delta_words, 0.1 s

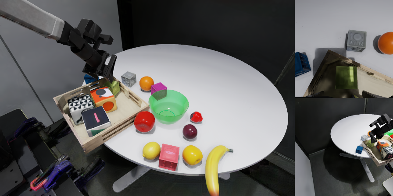R -194 385 570, 26 81 52, 91 -2 -42, 74. Camera 484, 0 65 76, 100 0 0

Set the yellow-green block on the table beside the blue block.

R right 7 down 7 away 2 tipnear 1 cw 1 tipleft 1 close 1
